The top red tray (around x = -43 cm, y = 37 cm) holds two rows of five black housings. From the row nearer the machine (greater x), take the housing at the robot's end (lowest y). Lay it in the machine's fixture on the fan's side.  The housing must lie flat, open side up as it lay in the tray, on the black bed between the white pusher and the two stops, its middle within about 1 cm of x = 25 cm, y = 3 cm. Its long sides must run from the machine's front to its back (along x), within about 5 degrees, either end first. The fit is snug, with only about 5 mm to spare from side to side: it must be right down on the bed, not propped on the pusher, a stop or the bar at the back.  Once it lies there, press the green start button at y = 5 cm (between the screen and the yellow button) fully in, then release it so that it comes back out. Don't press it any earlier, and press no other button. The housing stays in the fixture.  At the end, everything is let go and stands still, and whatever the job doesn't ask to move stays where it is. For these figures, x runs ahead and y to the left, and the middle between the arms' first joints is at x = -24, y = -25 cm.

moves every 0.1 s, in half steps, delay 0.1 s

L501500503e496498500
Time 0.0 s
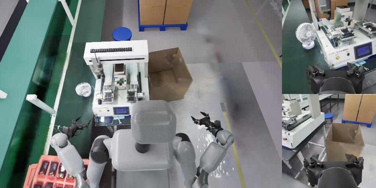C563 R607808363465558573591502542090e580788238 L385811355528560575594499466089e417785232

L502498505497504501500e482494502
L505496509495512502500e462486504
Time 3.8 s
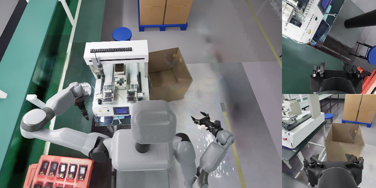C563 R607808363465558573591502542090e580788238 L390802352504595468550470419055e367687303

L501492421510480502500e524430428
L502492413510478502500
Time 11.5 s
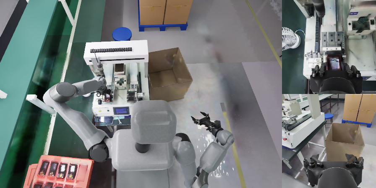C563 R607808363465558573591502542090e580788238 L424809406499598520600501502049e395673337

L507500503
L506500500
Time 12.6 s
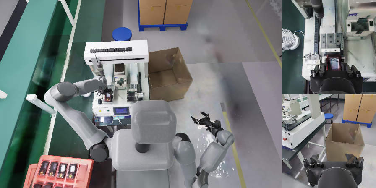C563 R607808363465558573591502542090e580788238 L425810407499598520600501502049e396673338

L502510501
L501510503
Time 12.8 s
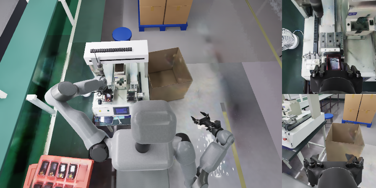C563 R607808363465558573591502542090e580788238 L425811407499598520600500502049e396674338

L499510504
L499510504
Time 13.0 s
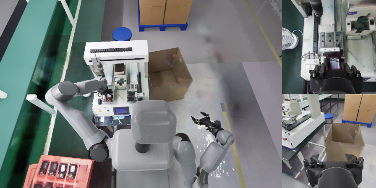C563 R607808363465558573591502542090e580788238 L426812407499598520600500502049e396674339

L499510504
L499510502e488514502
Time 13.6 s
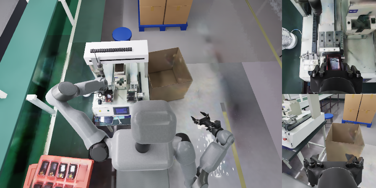C563 R607808363465558573591502542090e580788238 L426814407499598520600500502049e395677340

L497502503
L497502503
L497502501
L497502501
L497502503
L497502503
L497502501
L497502501
L497502503
L497502503
L497502501
L497502501500498500514
L497502503500498500509
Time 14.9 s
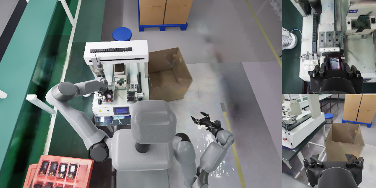C563 R607808363465558573591502542090e580788238 L426814407499598520600500502049e395677340

L497502503500500500506
hold
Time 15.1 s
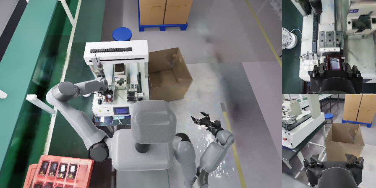C563 R607808363465558573591502542090e580788238 L426815407499598520600500503056e395677340

hold
hold
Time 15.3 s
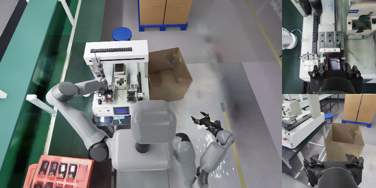C563 R607808363465558573591502542090e580788238 L426814407499598520600500502056e395677340

L498492499
L500486500
L501474496
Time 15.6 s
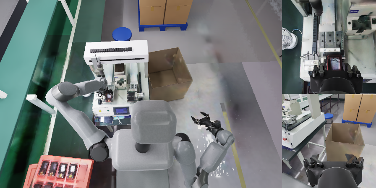C563 R607808363465558573591502542090e580788238 L425814407499598520600500502056e395677340

L500468489
L497474469504500500500
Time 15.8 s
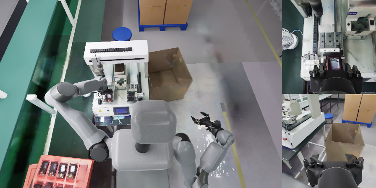C563 R607808363465558573591502542090e580788238 L426811407499598520600500502056e394675338

L495482448511500500500
L494494416517500500460
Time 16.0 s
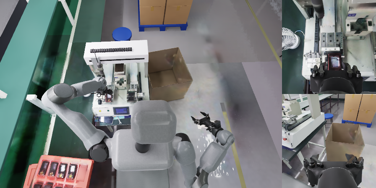C563 R607808363465558573591502542090e580788238 L425808404499597523600500503056e392673333

L497498398522500500460
L502520387522502500460
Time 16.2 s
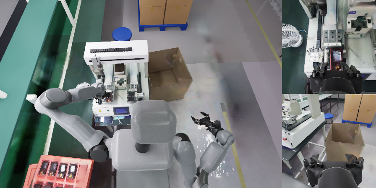C563 R607808363465558573591502542090e580788238 L424807400498595530600501503045e388672328

L503534394526502500474e435538429
L502558413524500499487e445558465
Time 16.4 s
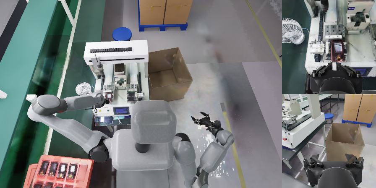C563 R607808363465558573591502542090e580788238 L422809388498591542600501503006e380674318

L505572433522500498500
L499584454522500500500
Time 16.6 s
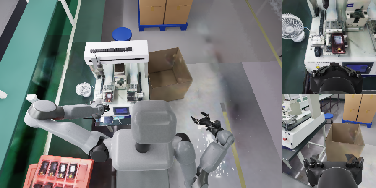C563 R607808363465558573591502542090e580788238 L422814382498585552600501503000e375681315

L497592464520500499500
L495590479515500500500
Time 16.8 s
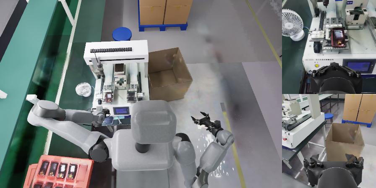C563 R607808363465558573591502542090e580788238 L422822379498580560600500502000e373689320

L492582493511498500500
L494564509506500500500
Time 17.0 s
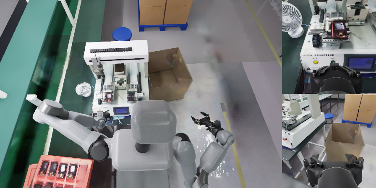C563 R607808363465558573591502542090e580788238 L422829377499577563600500502000e372697324

L497554514e491562507
L498534516504500501500e485548490
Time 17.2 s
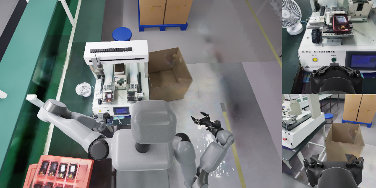C563 R607808363465558573591502542090e580788238 L422837378499576565600500502000e372705328

L494522509
L500508504
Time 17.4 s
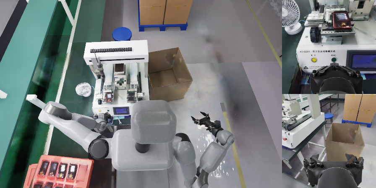C563 R607808363465558573591502542090e580788238 L421841379498575566600500503000e371710327

hold
hold
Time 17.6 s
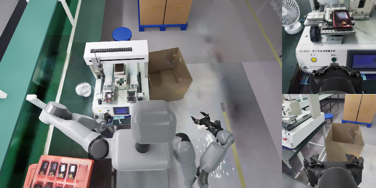C563 R607808363465558573591502542090e580788238 L421841379498575566600500503000e371711327

hold
L500502506
L499506513
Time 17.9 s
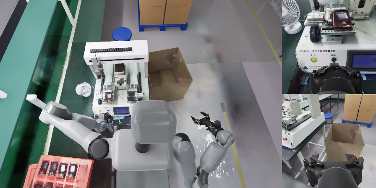C563 R607808363465558573591502542090e580788238 L421841379498575566600500503000e371711327

L499508513
L499508513e492514488
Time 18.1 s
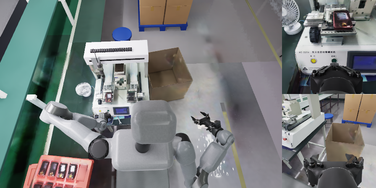C563 R607808363465558573591502542090e580788238 L421842381498575567600500503000e372711328

L501506509e488514482
L497504507
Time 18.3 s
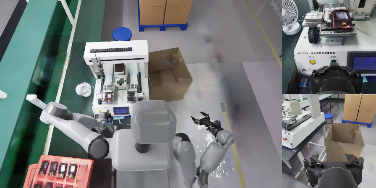C563 R607808363465558573591502542090e580788238 L421843382498575566600500503000e371712327

L498504506
L499504504
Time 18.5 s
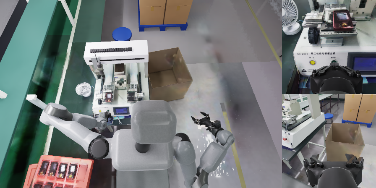C563 R607808363465558573591502542090e580788238 L421843383498575567600500503000e370713326

L499504502
hold
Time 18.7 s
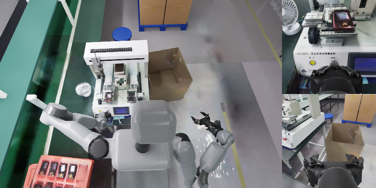C563 R607808363465558573591502542090e580788238 L421843383498575566600500503000e370713326

Le497502492
Le495502491
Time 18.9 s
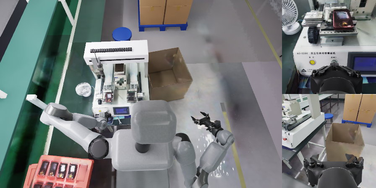C563 R607808363465558573591502542090e580788238 L421843383498575566600500503000e370714326

L499498504
L499498504
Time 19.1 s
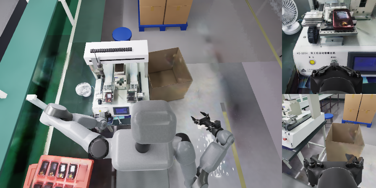C563 R607808363465558573591502542090e580788238 L421844383498575566600500503000e370714326

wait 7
L497494497
L497490490
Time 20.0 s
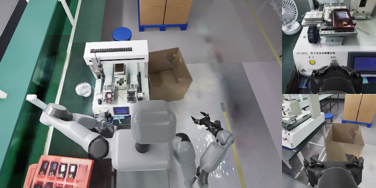C563 R607808363465558573591502542090e580788238 L421844383498575566600500503000e370714326

L500480472500500500540
L504470457498500499540
